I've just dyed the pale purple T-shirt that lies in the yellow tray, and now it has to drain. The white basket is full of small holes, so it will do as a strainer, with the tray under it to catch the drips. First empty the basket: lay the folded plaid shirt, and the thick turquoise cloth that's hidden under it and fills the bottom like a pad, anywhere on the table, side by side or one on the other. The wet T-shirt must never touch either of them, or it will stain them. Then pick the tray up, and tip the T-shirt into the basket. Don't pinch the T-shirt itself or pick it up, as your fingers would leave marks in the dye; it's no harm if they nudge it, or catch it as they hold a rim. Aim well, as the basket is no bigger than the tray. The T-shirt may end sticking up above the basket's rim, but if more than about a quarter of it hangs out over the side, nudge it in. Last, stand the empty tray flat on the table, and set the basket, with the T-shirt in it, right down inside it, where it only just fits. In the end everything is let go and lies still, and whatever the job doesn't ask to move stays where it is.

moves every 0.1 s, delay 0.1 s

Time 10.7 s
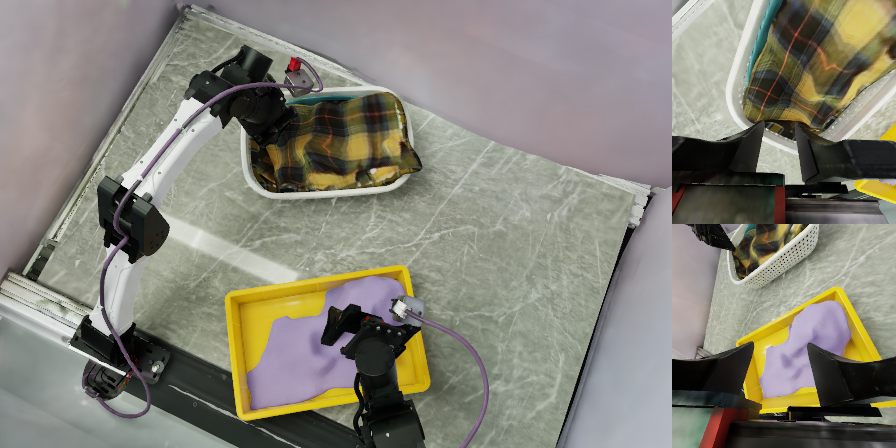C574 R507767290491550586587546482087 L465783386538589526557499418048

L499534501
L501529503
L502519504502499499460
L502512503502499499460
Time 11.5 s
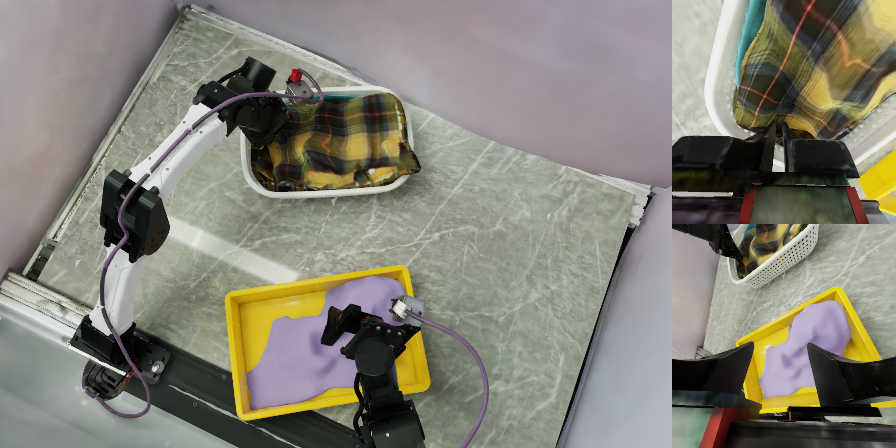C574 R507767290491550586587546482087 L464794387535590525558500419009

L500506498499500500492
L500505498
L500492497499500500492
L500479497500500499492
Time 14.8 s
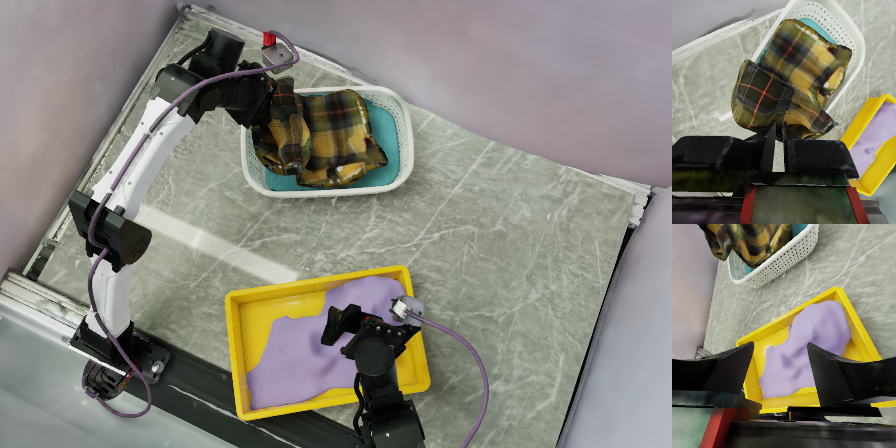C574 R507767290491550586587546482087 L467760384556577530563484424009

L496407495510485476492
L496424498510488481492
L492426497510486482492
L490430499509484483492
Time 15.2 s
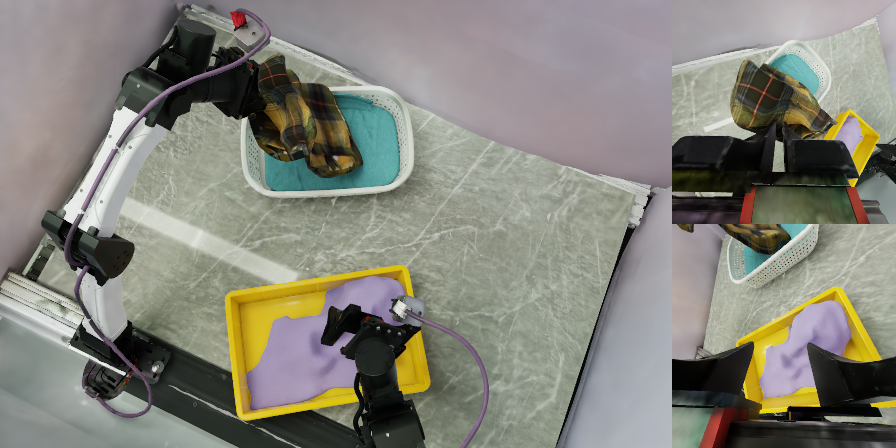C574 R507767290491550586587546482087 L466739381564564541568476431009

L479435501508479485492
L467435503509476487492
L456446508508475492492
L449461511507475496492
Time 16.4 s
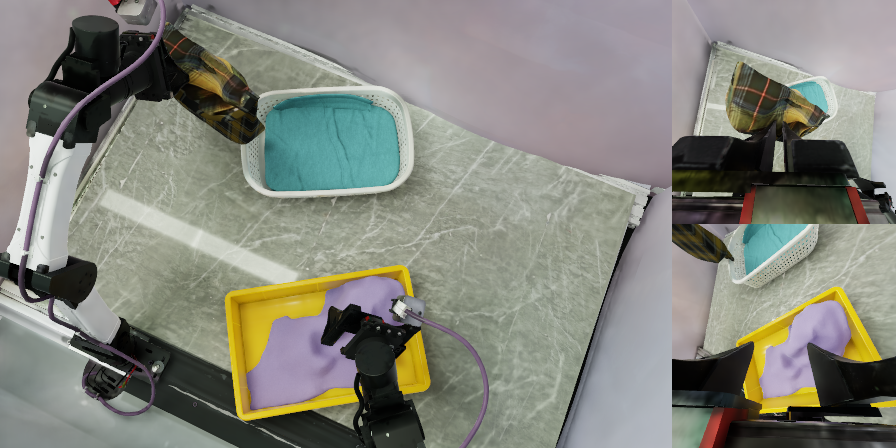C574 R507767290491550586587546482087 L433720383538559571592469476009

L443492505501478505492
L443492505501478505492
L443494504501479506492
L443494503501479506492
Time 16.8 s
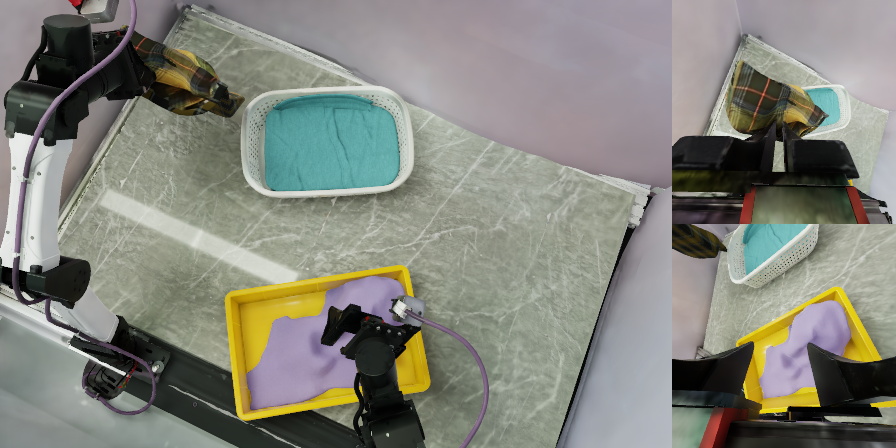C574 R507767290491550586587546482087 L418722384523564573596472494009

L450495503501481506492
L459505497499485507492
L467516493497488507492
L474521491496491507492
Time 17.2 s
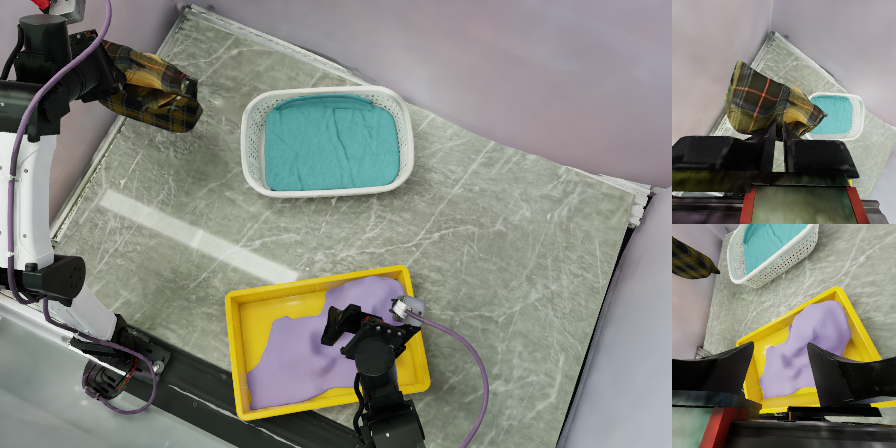C574 R507767290491550586587546482087 L406725384509569572597477510009

L477528488495493507492
L480528489496494507492
L482531488496496508492
L484519494500496507492
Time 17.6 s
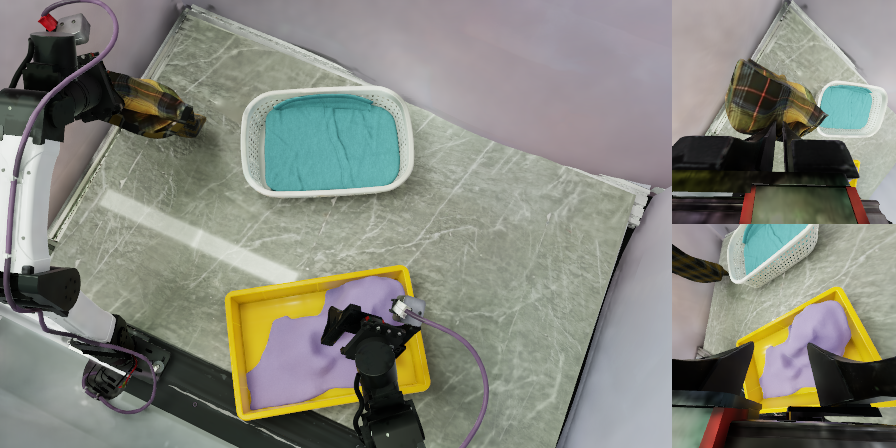C574 R507767290491550586587546482087 L402738378504578562597482516009

L484518494501497507492
L483519492502497507492
L481526487501498507492
L482518491502498507492
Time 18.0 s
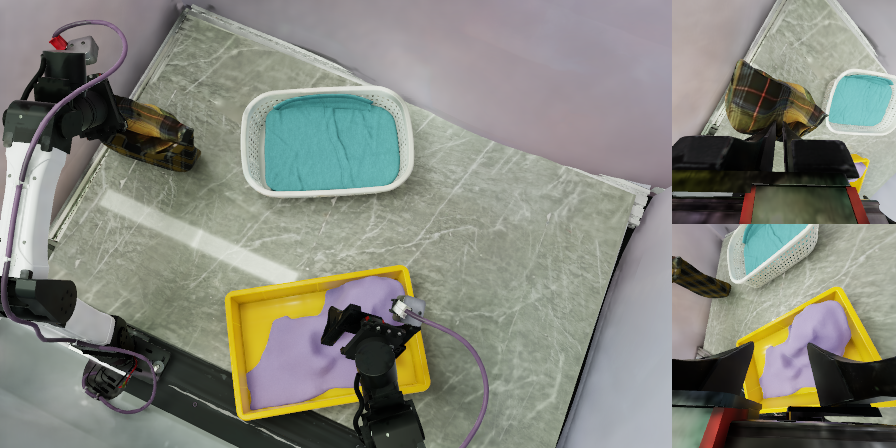C574 R507767290491550586587546482087 L401747373502582557597485518009

L482522488501498507492
L482526486501499507492
L480533480500499507492
L482523485502499507492
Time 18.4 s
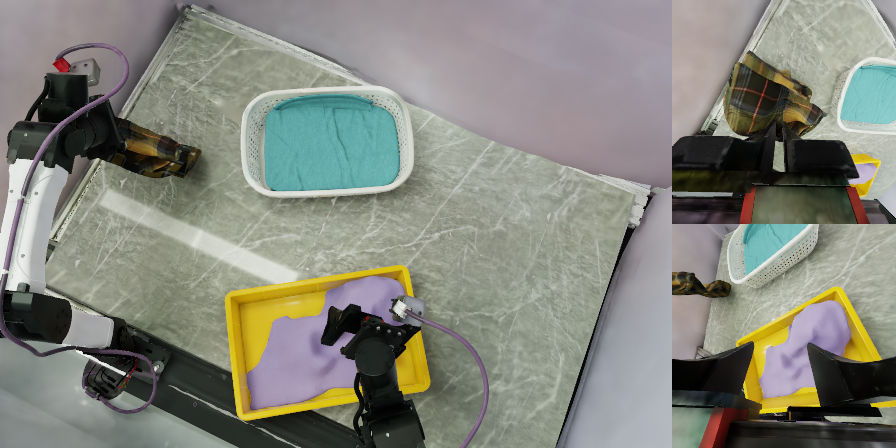C574 R507767290491550586587546482087 L398756366500585553597488519009

L483520488503499506492
L483522488503499506492
L481531481501499506492
L483525485501499506492
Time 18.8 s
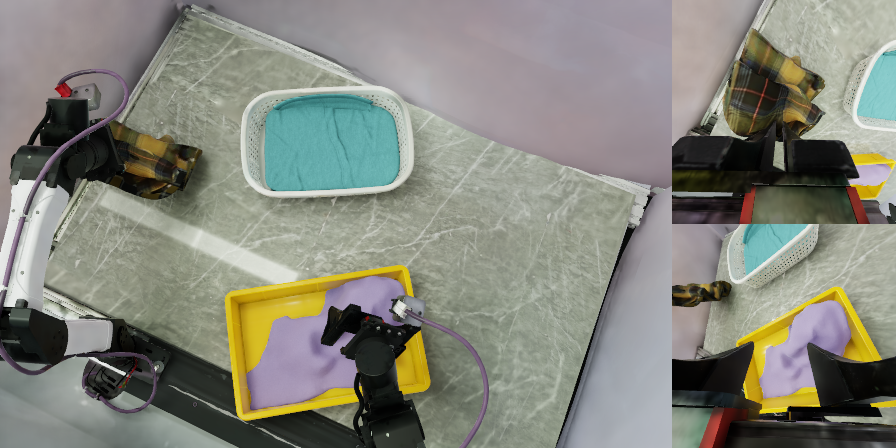C574 R507767290491550586587546482087 L395764359499586551597490520009

L483524485502500506492
L483525485502500506492
L482532478501500506492
L484526482500500506492
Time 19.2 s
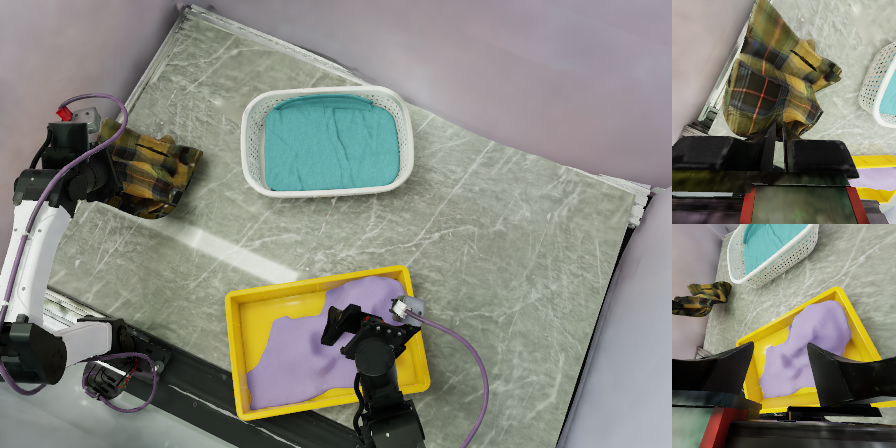C574 R507767290491550586587546482087 L392772351497587549597492521009

L485526482500501506492
L484527482500501506492
L482535475499501505492
L485528479499501505492
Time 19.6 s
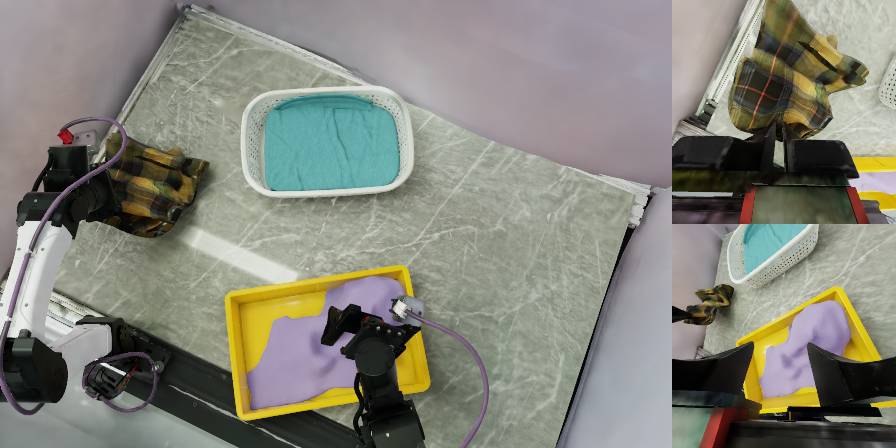C574 R507767290491550586587546482087 L389780344495588547598494521009

L485527480499501505492
L486528480499502505492
L484533475498501505492
L486529477498501505492
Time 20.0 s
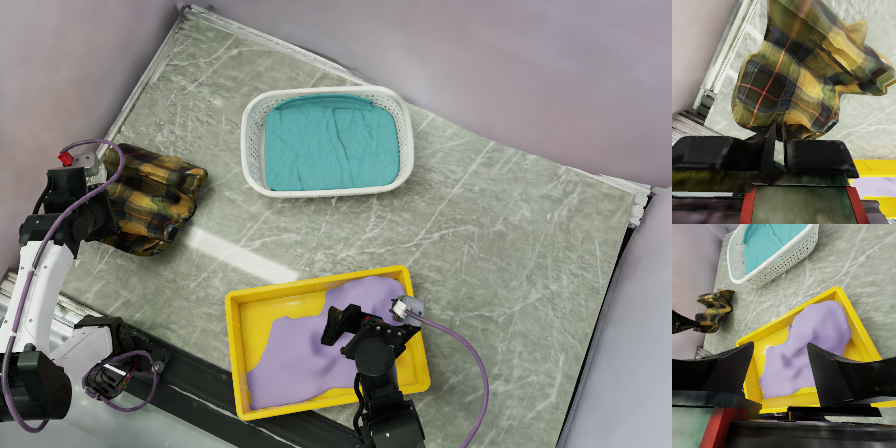C574 R507767290491550586587546482087 L387787337494589546598496522009

L489526481499502504492
L490524485499502504492
L490524486499502503492
L491522487499502503492
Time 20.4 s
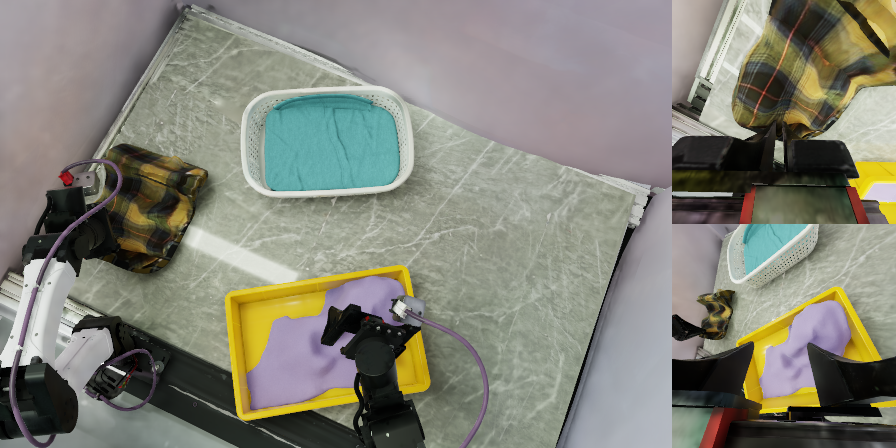C574 R507767290491550586587546482087 L384795330493590544598497522009

L492518490499502503492
L493515492500502503492
L494515492499502503492
L494515491499501503492
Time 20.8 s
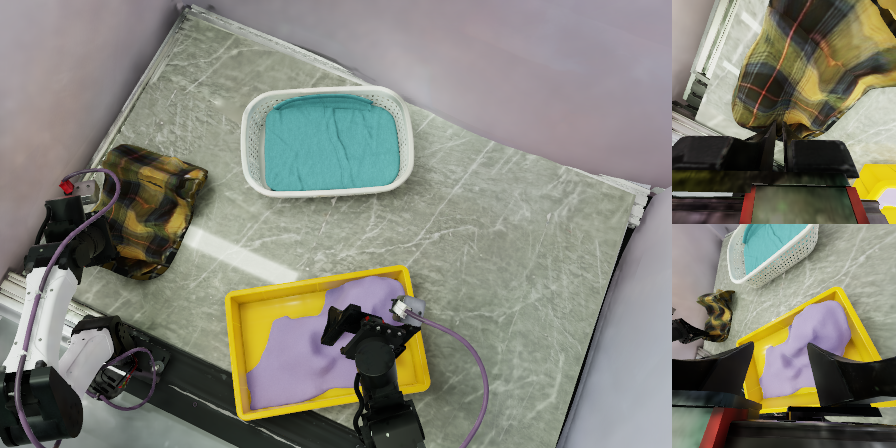C574 R507767290491550586587546482087 L383798327493589544598497522009

L494516490498501503492
L494516489497502503492
L494515490497502503492
L495513491497502503492
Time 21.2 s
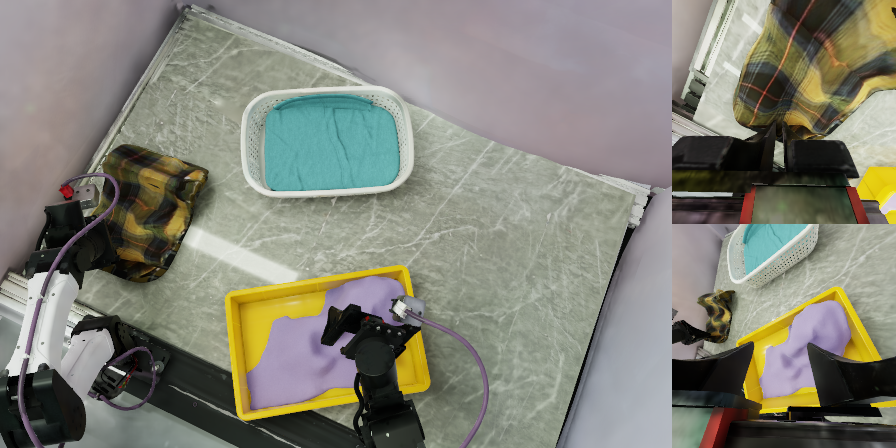C574 R507767290491550586587546482087 L382800326492589545598498522009

L496511493498502503492
L496510493498501503492
L496510493497501502492
L497509494497501502492
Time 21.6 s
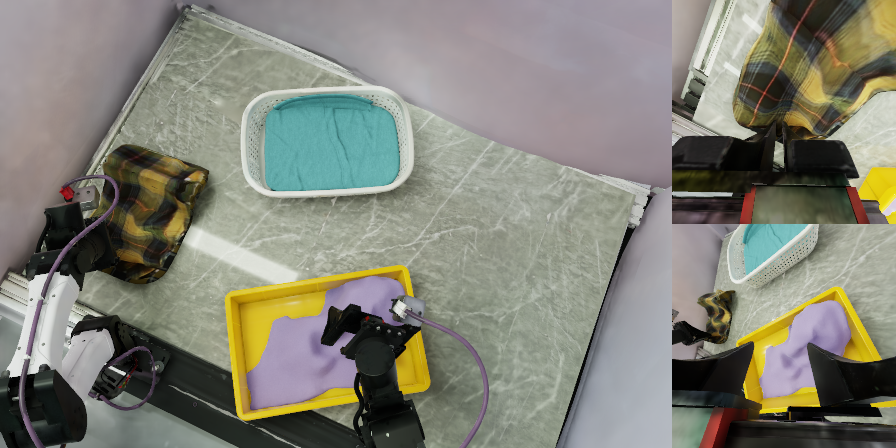C574 R507767290491550586587546482087 L382801326492589545598498521009

L497508494497501502492
L498506496498501502492
L498504497
L498502498
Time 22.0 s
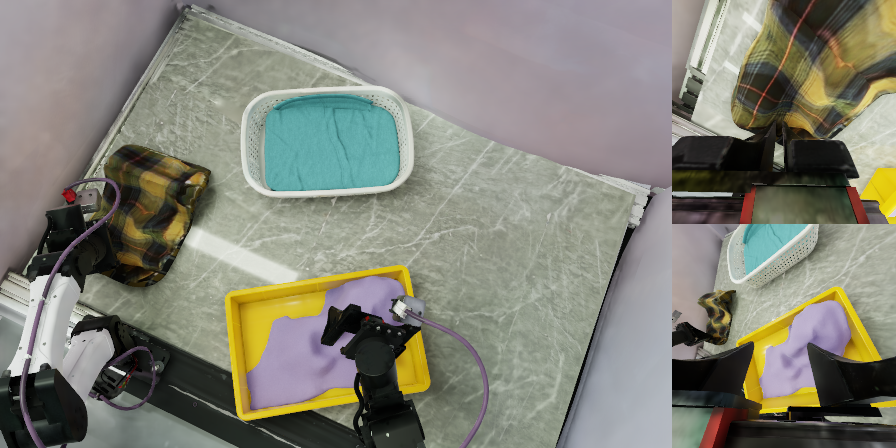C574 R507767290491550586587546482087 L381803325492589544598499520009

L499501499
hold
hold
hold
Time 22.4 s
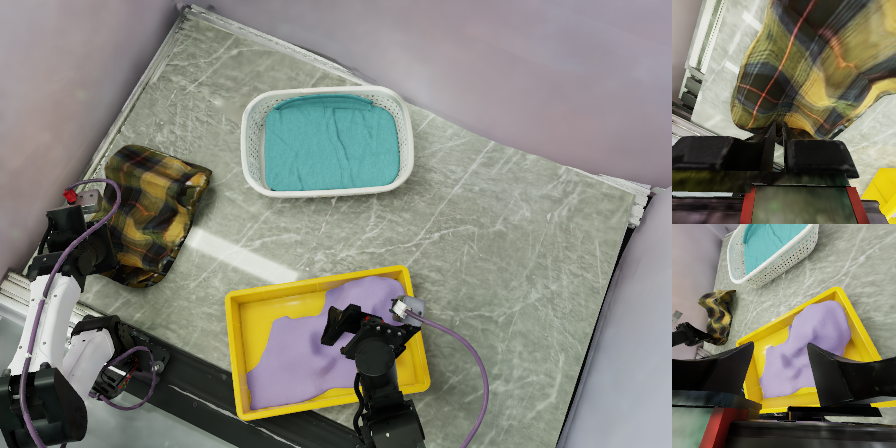C574 R507767290491550586587546482087 L381803324492590543598499520009

hold
hold
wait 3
L500499500500499500514
L500498500500499500512
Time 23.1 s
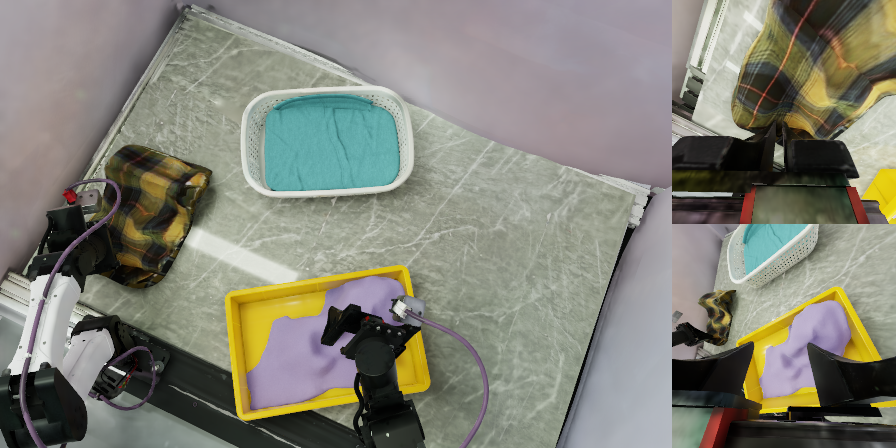C574 R507767290491550586587546482087 L381803324491590543598500520009

L500499500500499500510
L500499500
L500483500
L500467500
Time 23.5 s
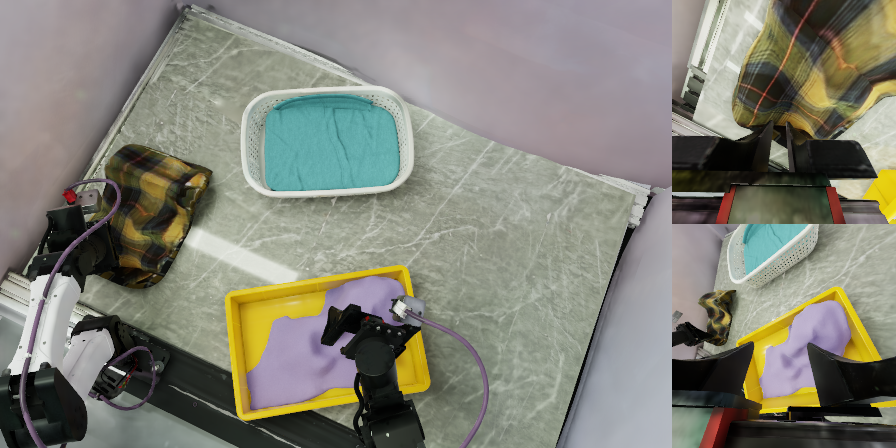C574 R507767290491550586587546482087 L381803324491590543598500520020

L514454509501504499500
L527446520503508499500
L544450526503514499500
L551456527502515499500
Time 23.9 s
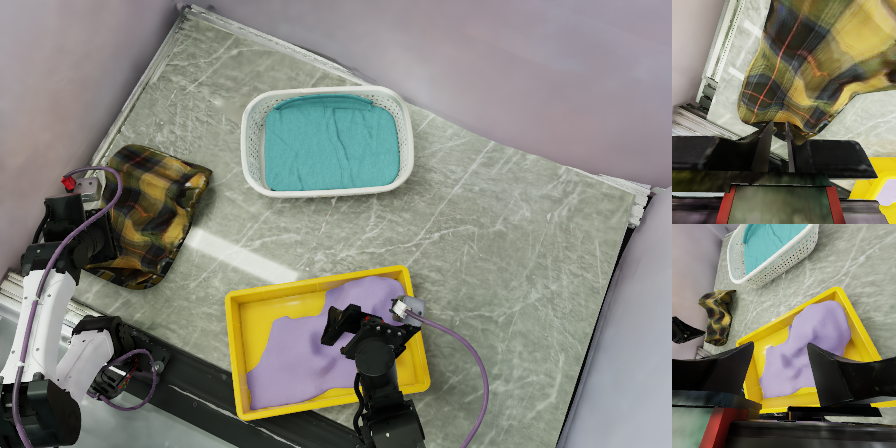C574 R507767290491550586587546482087 L385791329493588546599501513020

L547463525502513499500
L540466524503510499500
L534469522503508499500
L525475517503505499500
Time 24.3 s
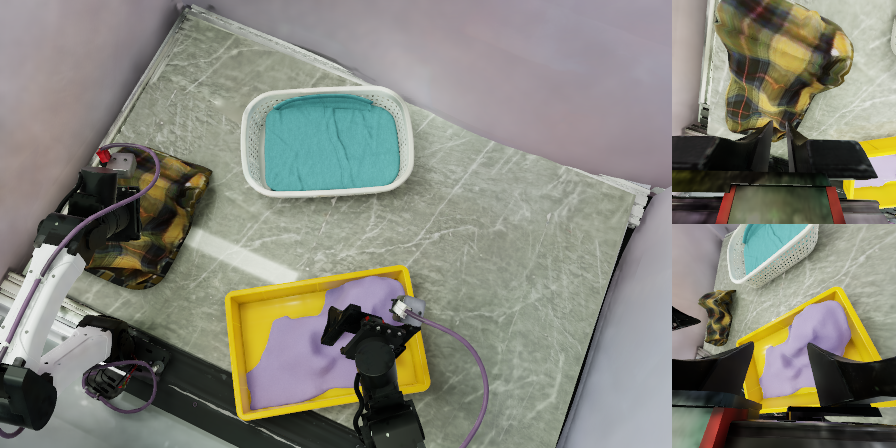C574 R507767290491550586587546482087 L400781337502588548600500496020

L527478518503506499500
L530479520503507499500
L537478524504510499500
L529481520504508498500
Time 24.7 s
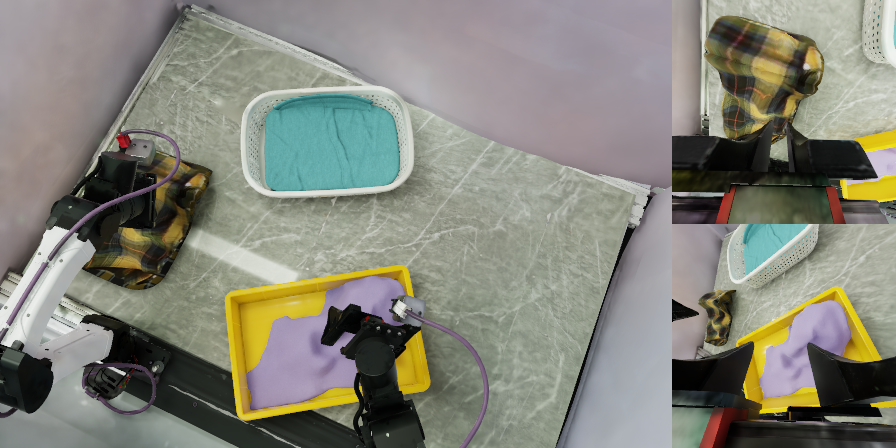C574 R507767290491550586587546482087 L409777342506587548599501487020

L530484521505508498505
L533486524505509497505
L543486531506512496500
L536486528507510496500
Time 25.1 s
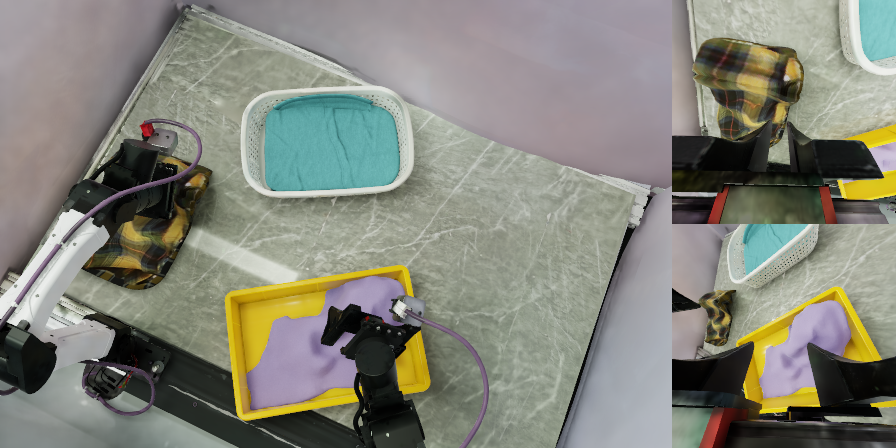C574 R507767290491550586587546482087 L417776347509588547598501478024

L537487528507511495500
L540488528507513495500
L548488532508515494500
L542489528507513494500
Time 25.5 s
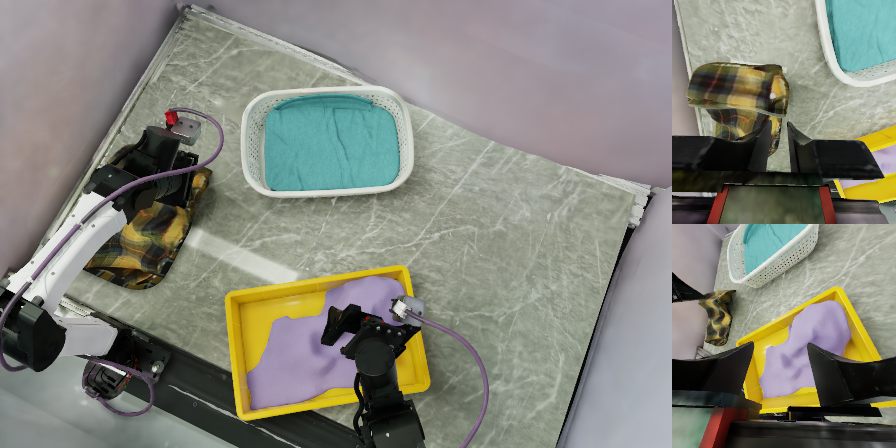C574 R507767290491550586587546482087 L426776353513587548595502470024

L543489527507513493508
L545487529507514493508
L551488533507516493506
L545489527507514493500
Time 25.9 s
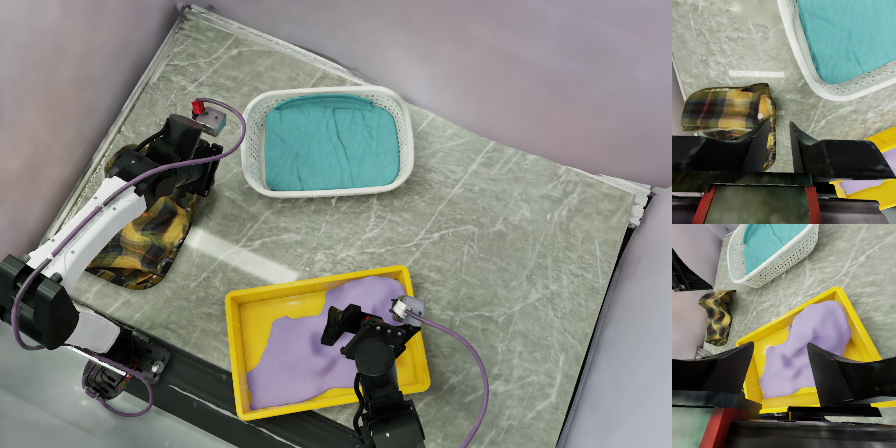C574 R507767290491550586587546482087 L435778360520585548592501460031

L545489526506515493500
L546488526506515493500
L552487531507517493500
L545488525506515493500
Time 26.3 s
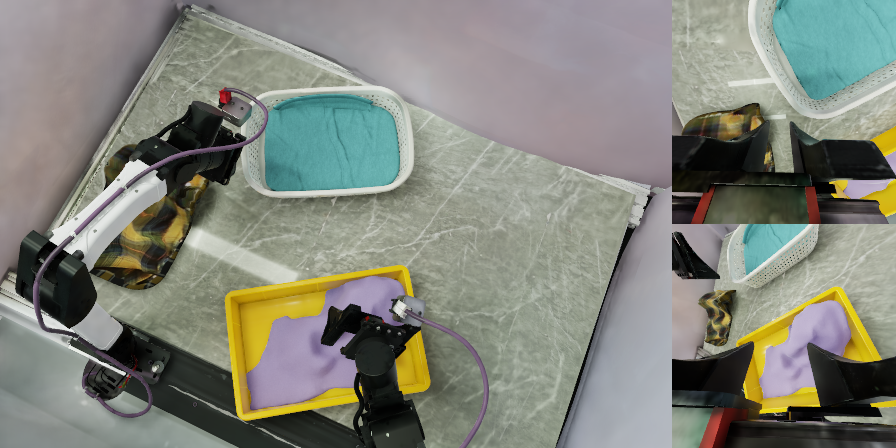C574 R507767290491550586587546482087 L446779368526584547587500450032

L545490522506515493508
L546489523506515493508
L553488528507517493506
L546488524506515493500
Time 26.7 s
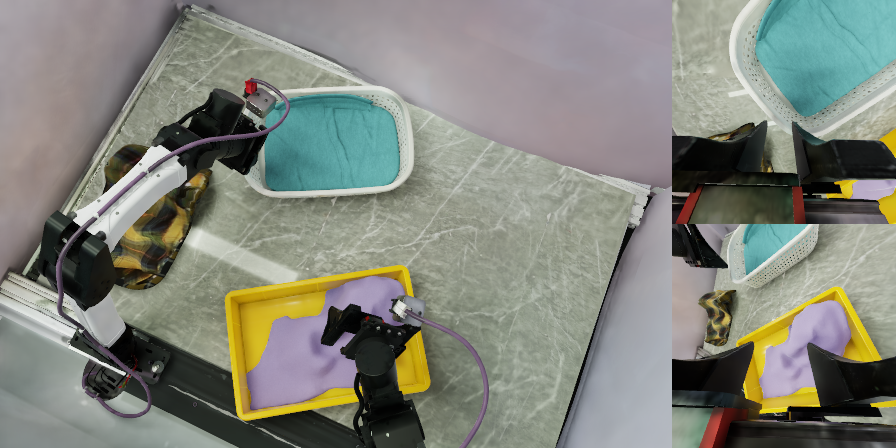C574 R507767290491550586587546482087 L456781374533583546581500441039

L545489522505515493500
L545489522505516493500
L550488524505517493500
L544491517504515494500
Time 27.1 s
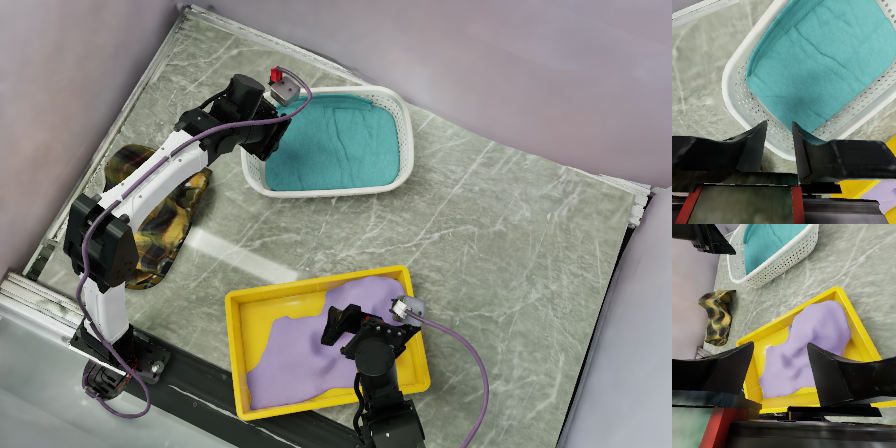C574 R507767290491550586587546482087 L467781383540580545574500433039

L538494511502514496508
L532493507501513496508
L531491507501512496506
L527492505501511496500
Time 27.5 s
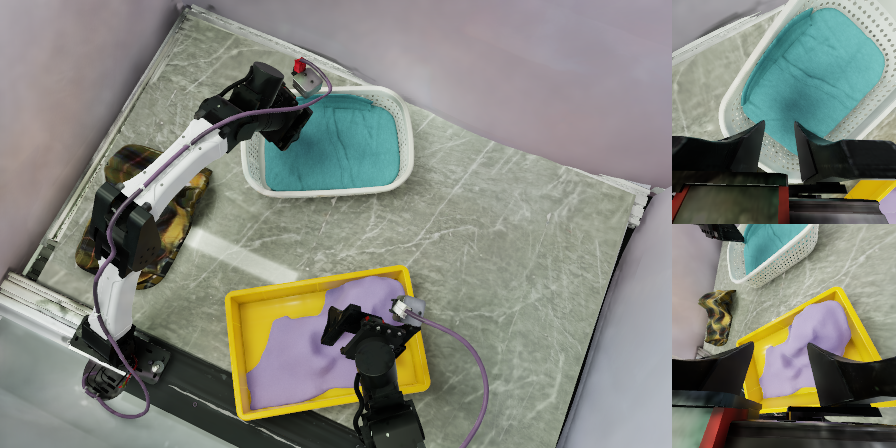C574 R507767290491550586587546482087 L476782389546578543567501426046

L524493501500510497500
L521493500500510497500
L520492499500509497500
L518492499500508497500
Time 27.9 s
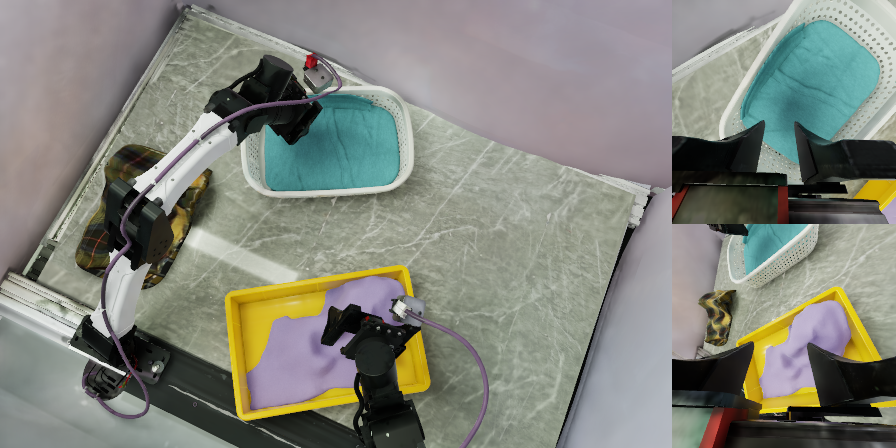C574 R507767290491550586587546482087 L481782392549577541563501422047

L518492498500508496500
L519492498500508496500
L517492497500507496500
L515492496500507497500
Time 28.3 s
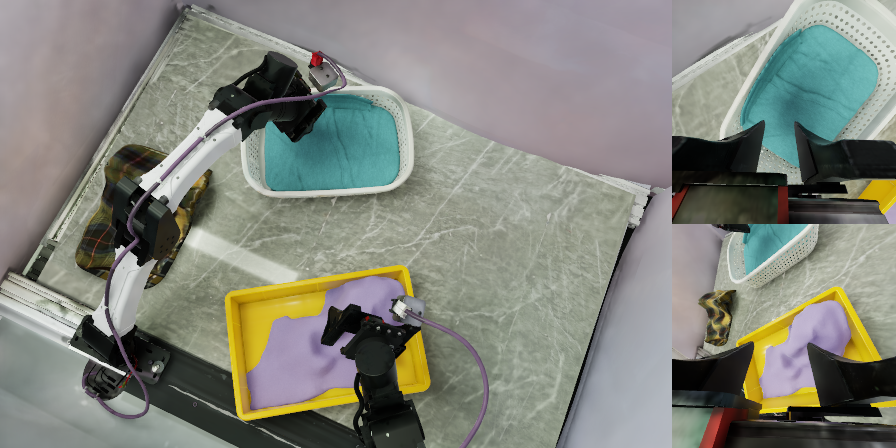C574 R507767290491550586587546482087 L483783393550577540561501421047

L512492494500506497500
L511491494500505497500
L511491495500505496500
L511491495500505496500
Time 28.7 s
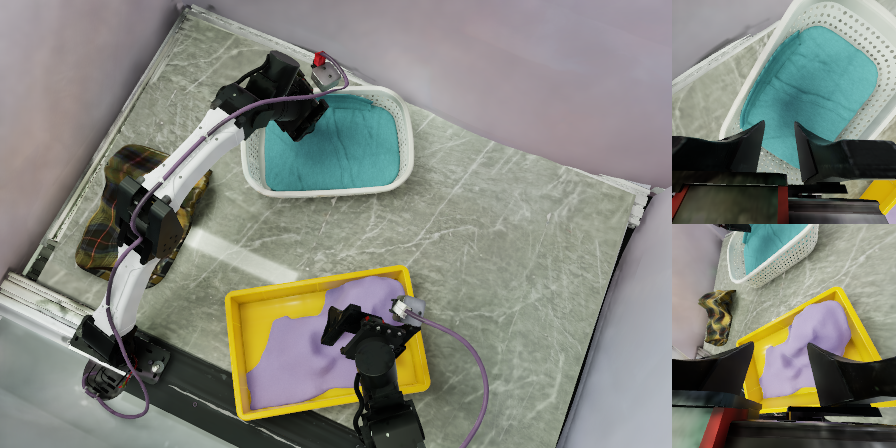C574 R507767290491550586587546482087 L484783393551577539560501420047

L510491496500504497500
L508493497500503497500
L504497498
L500502499
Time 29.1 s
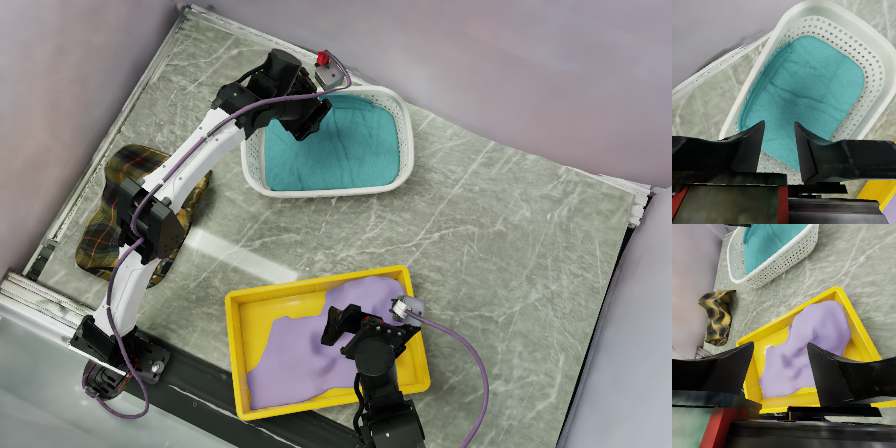C574 R507767290491550586587546482087 L487780392555575537557500417047

L498503500
L498503501
L497503501
L498503501
L498503501
L498503501
L498503501
L498503501
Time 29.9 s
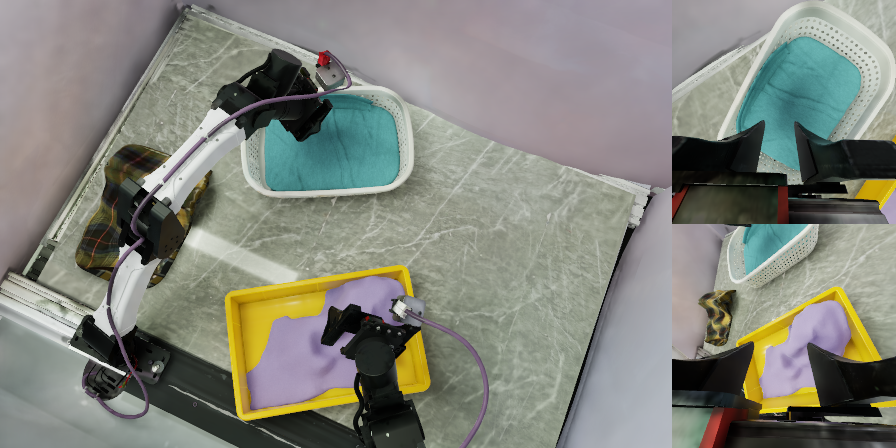C574 R507767290491550586587546482087 L487780392555575536556499417047

hold
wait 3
L501515500499499503500
L501530499498499505500
L500529500498499505500
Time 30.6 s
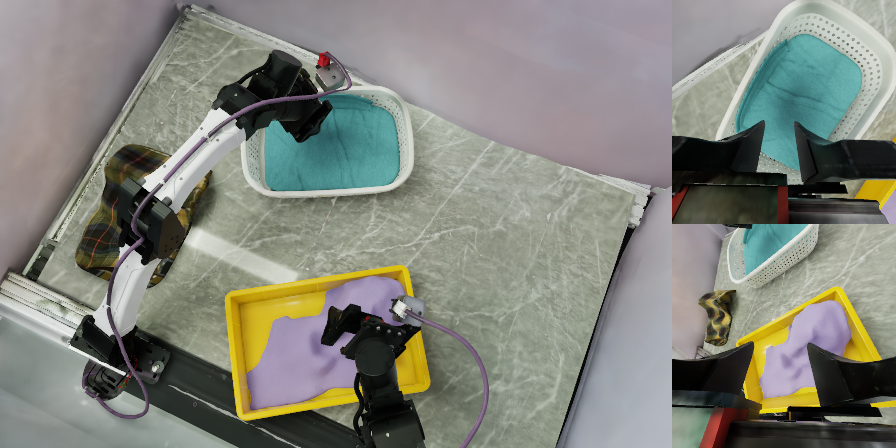C574 R507767290491550586587546482087 L487782392555576536556499417047

L500535500498499506500
L502531501499499505500
L503526501501499503500
L504525501
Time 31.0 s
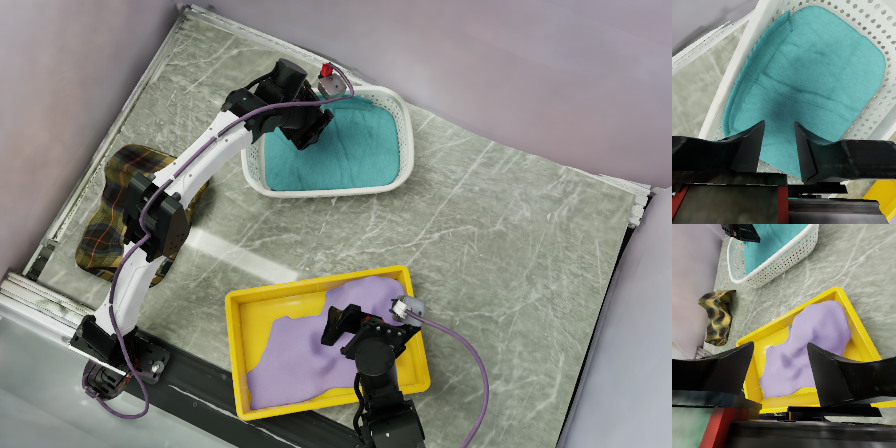C574 R507767290491550586587546482087 L486792391550580532557498418047

L503523502
L504518504503499500500
L504513503503499500460
L502512500501499501460
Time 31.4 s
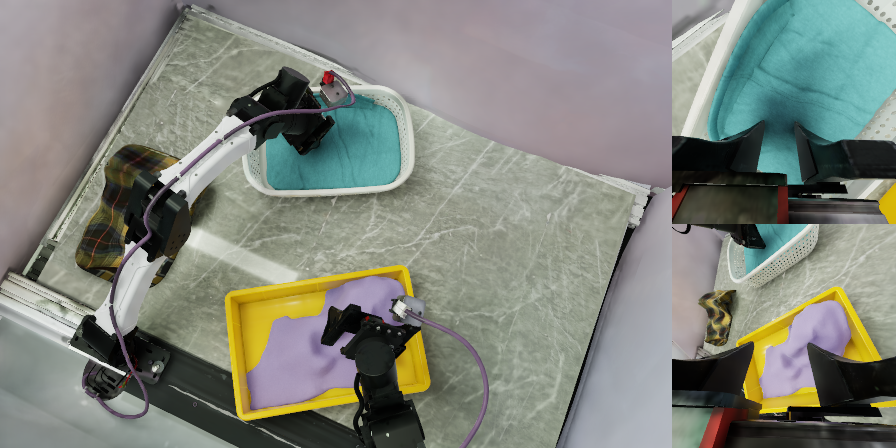C574 R507767290491550586587546482087 L487798391551580533557498418042

L499512497499499502464
L495514495498499504491
L495512495498499504491
L495512495498499504491
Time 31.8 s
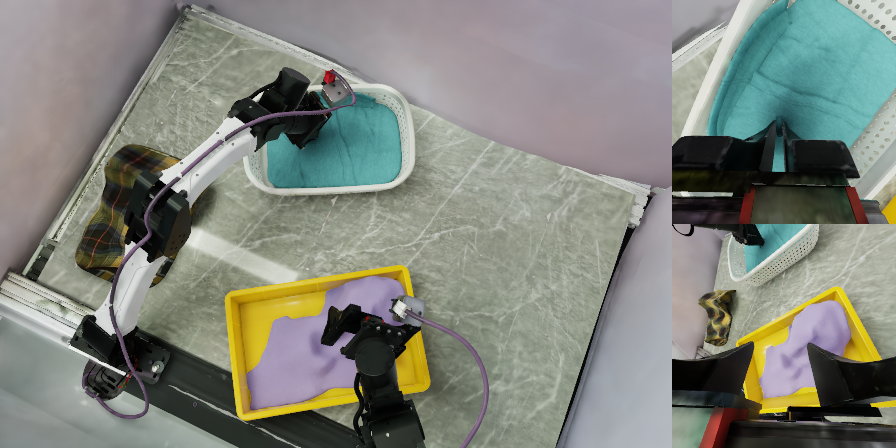C574 R507767290491550586587546482087 L488798392553578535556499417009

L495512494497499504492
L495511495497499504492
L495498495498499504492
L495486495498499503492
L495473495498499503492
L496462495499500502492
L498465498
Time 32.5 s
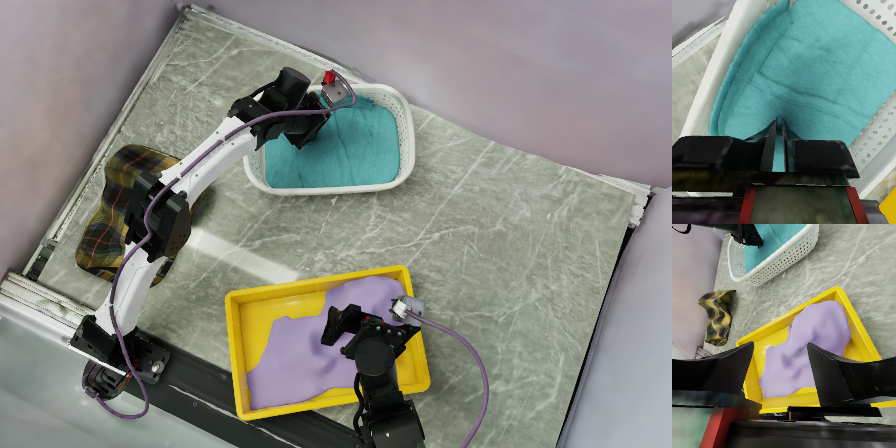C574 R507767290491550586587546482087 L487797391550580534557499418009

L501472500
L502481500
L503482501
L504480503503500497492
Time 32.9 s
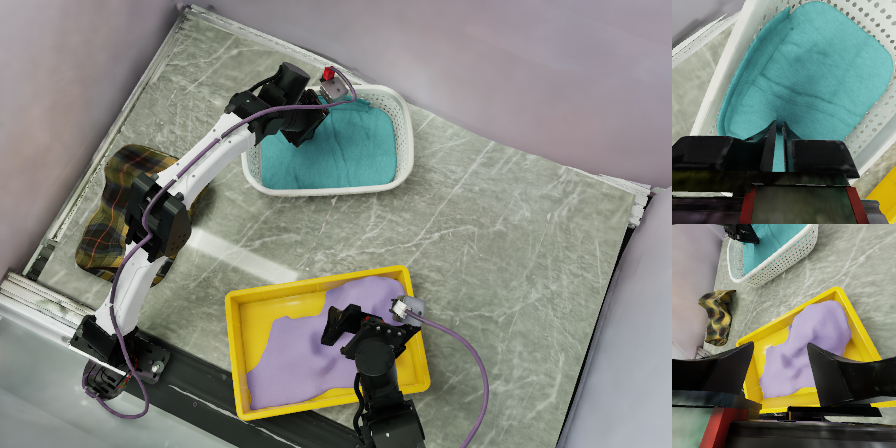C574 R507767290491550586587546482087 L486794390548581533557499418009

L505480504503500497492
L505481504503500497492
L505484504503500497492
L504490503502500497492
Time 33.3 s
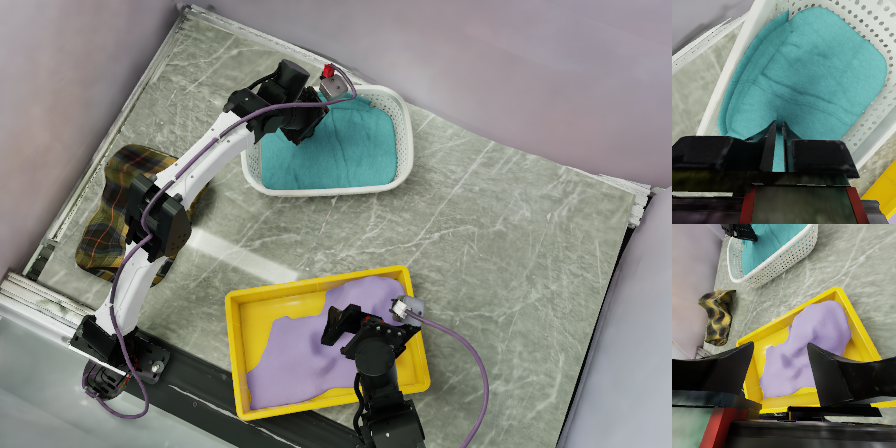C574 R507767290491550586587546482087 L486791391549581533557500418009

L502495502
L502495502
L502495502
L502495502
L502496502
L502496502
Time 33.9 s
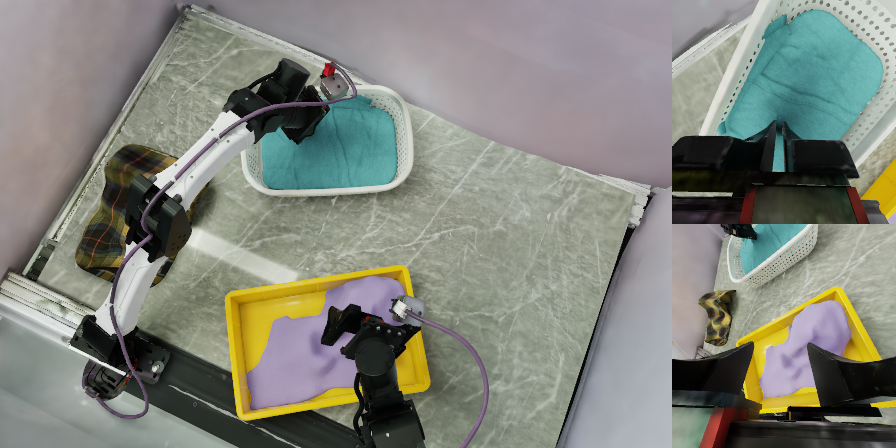C574 R507767290491550586587546482087 L487790391549580534557500418009

L502496501
L501497500
L500497500
L500498500
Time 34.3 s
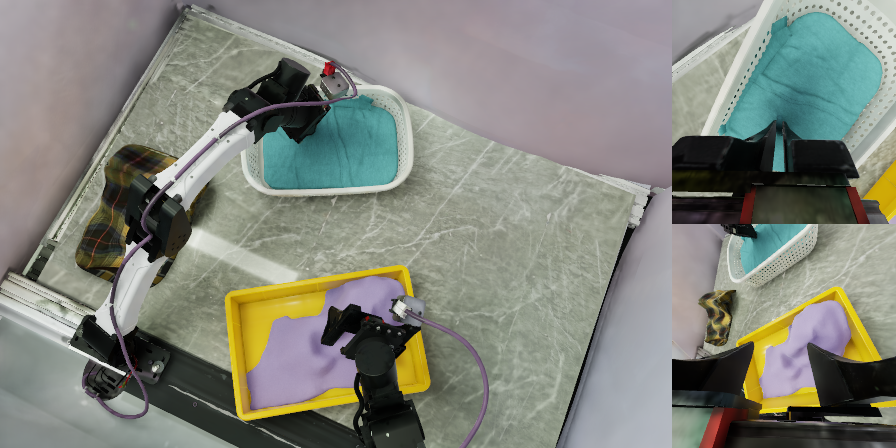C574 R507767290491550586587546482087 L487790391550580535557500418009

L499498499
L499498499
L499498499
L499496499
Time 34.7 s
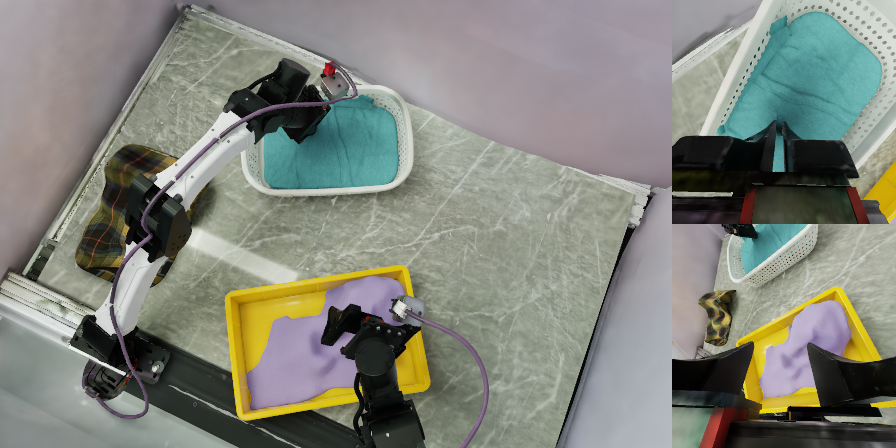C574 R507767290491550586587546482087 L487790391550579534557499418009

L499496499
L499497499
L499497499
hold
hold
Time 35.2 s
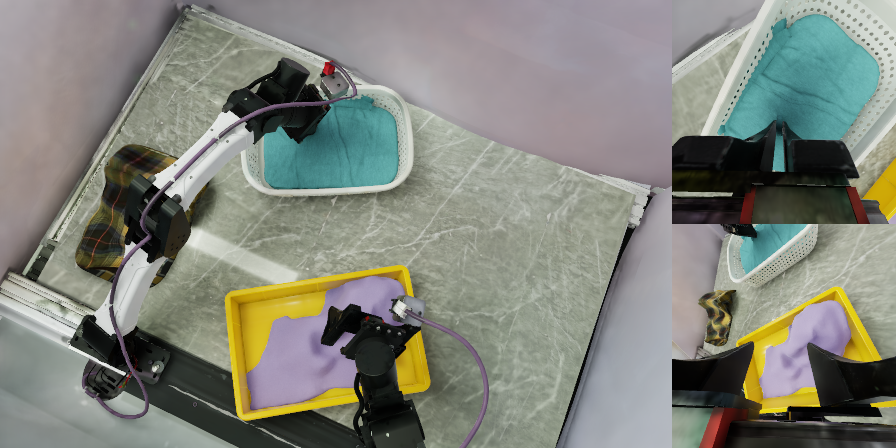C574 R507767290491550586587546482087 L487789391551579535557499418009

hold
hold
L497487498500499498492
L495472496501497495492
L493458494501496492492
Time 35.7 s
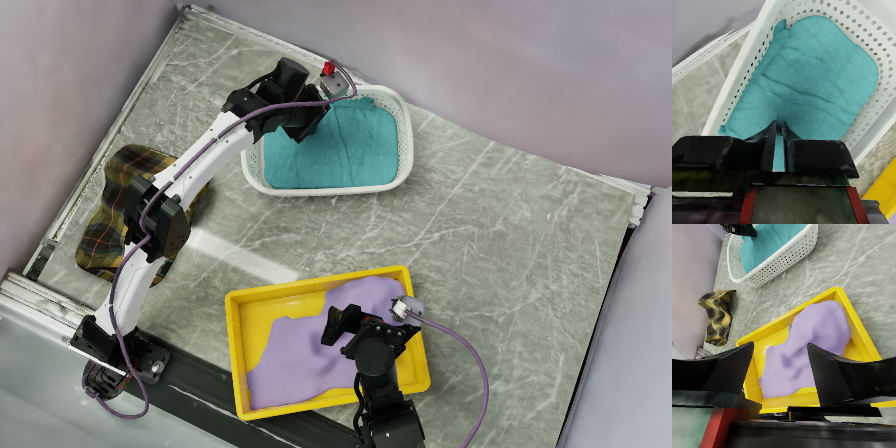C574 R507767290491550586587546482087 L487788391551579535557499418009

L496460495501496492492
L496457498502495491492
L494462499501495491492
L492463499500494490492
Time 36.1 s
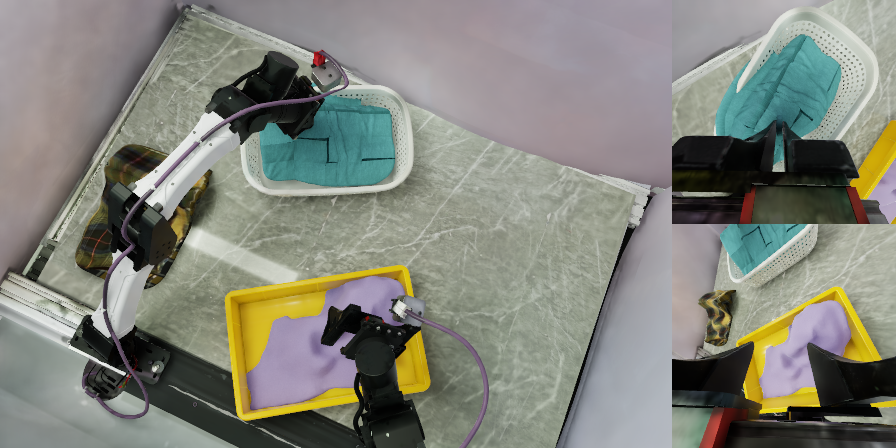C574 R507767290491550586587546482087 L486774388556574538560497420009

L493470501500495492492
L494465501500494491492
L495461500501494490492
L494456499501494489492
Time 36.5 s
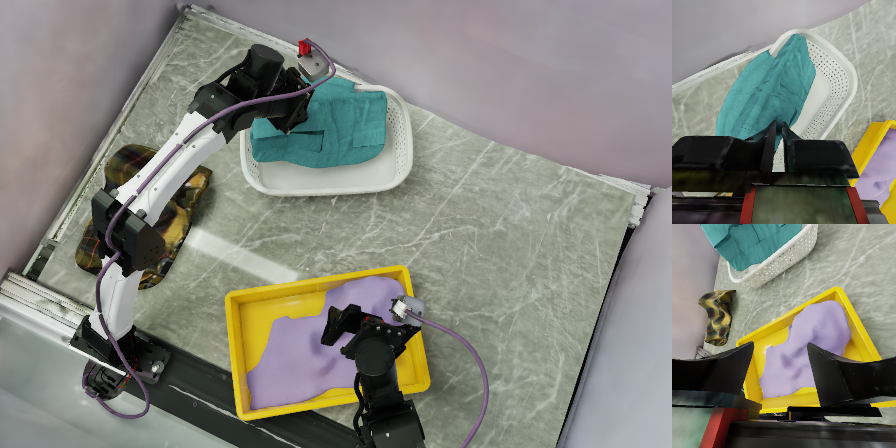C574 R507767290491550586587546482087 L484764387559570541563492423009

L495461499501495491492
L489461496501493491492
L484463493500491492492
L483469493500490493492
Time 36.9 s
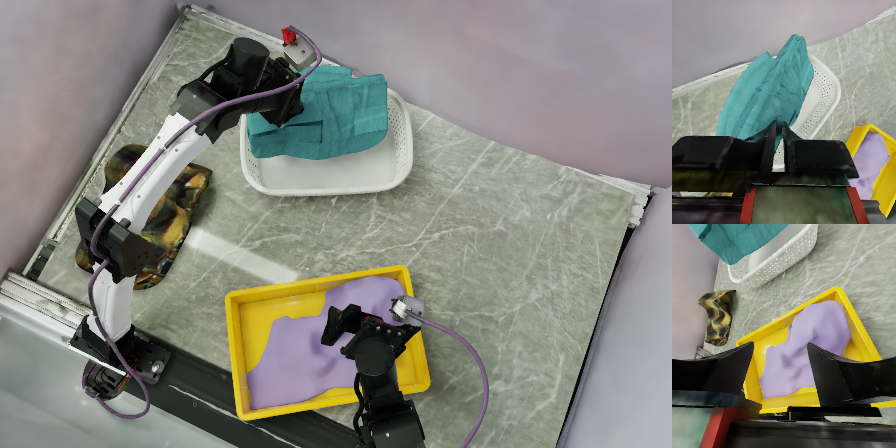C574 R507767290491550586587546482087 L482753385562564545566488426009

L475477491500486495492
L467489489500482497492
L466499492500481499492
L464499495502479499492
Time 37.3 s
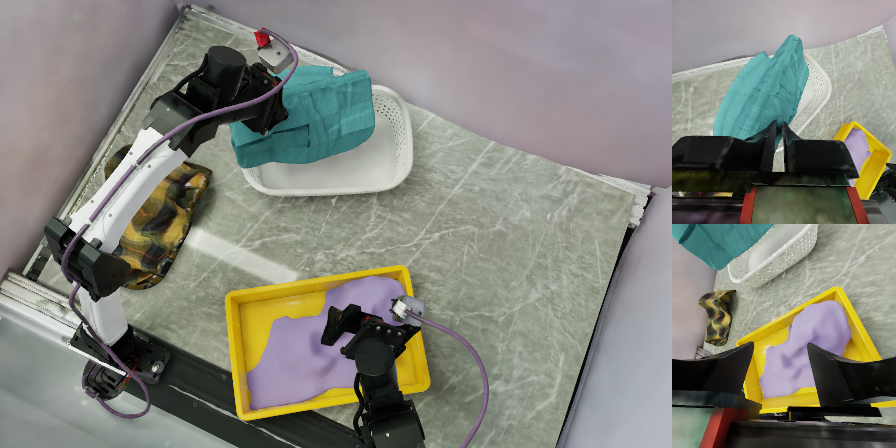C574 R507767290491550586587546482087 L474746377560563549573483433009

L463496499504478499492
L463498499504477500492
L460498497504476500492
L459499497504476500492
